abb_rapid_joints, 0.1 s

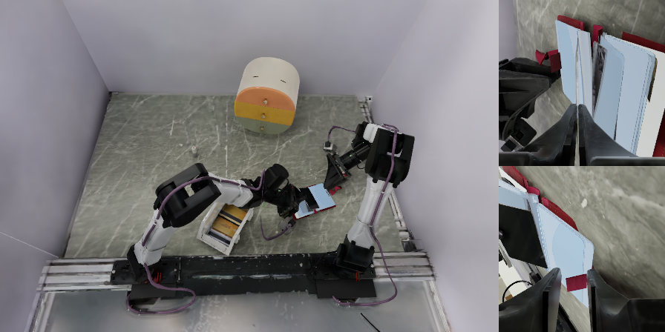R joints -17 136 93 -85 -40 -50, 290 -302 22, -26 75 -61, 20 -57 -80, 23. L joints -60 123 69 18 33 98, 224 -202 46, -12 -87 -49, -18 50 -85, 1. Camera -175 35 938, 51 -5 -86, -3 -100 4
T_ROB_R: MoveAbsJ [-16.9,135.9,92.8,-84.9,-39.8,-50.0], vmax, fine, tool0;
T_ROB_R: g_MoveTo 23.3;
T_ROB_L: MoveAbsJ [-59.8,123.4,69.1,18.5,32.8,97.6], vmax, fine, tool0;
T_ROB_L: g_MoveTo 0.5;

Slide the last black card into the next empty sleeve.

T_ROB_R: g_MoveTo 24.0;
T_ROB_L: MoveAbsJ [-60.0,124.2,68.3,21.4,32.5,96.8], vmax, fine, tool0;
T_ROB_L: g_MoveTo 0.0;
